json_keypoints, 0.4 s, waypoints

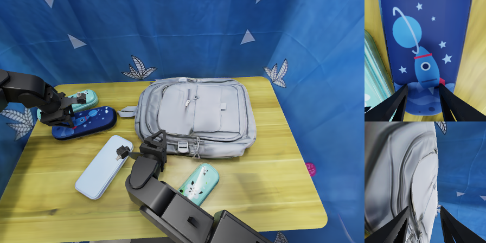R 434 93 81, 92 -24 -30, 29 -7 95, 43. L 514 436 52, 2 -4 -100, -95 -32 -1, 45. Base. Camera 217 24 558, 50 1 -87, 1 -100 -1
{"right": {"points": [322.7, 121.2, 116.9, 424.3, 94.9, 50.7, 442.7, 90.2, 111.1]}, "left": {"points": [511.8, 440.2, 172.4, 483.0, 425.7, 52.3, 544.7, 446.2, 52.6]}, "base": [0.0, 0.0, 0.000]}

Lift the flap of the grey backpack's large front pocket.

{"right": {"points": [322.5, 121.2, 117.0, 424.1, 94.9, 50.6, 442.6, 90.2, 111.2]}, "left": {"points": [511.3, 440.7, 170.4, 482.2, 426.1, 50.3, 544.8, 446.8, 50.7]}}
